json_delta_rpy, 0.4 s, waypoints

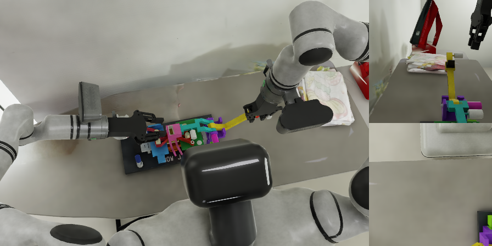R 280 -167 193, 14 1 -99, -2 100 0, 21. L 326 73 142, 1 -93 -36, -100 -1 2, 32. Camera -61 85 870, 47 -9 -88, -20 -98 0

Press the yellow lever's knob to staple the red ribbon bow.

{"right": {"position": {"x": 0.1, "y": 0.0, "z": 0.1}, "grip": 0.32}, "left": {"position": {"x": -17.7, "y": 122.2, "z": 3.0}, "rotation": {"roll": 27.9, "pitch": -0.1, "yaw": 0.1}, "grip": 0.51}}
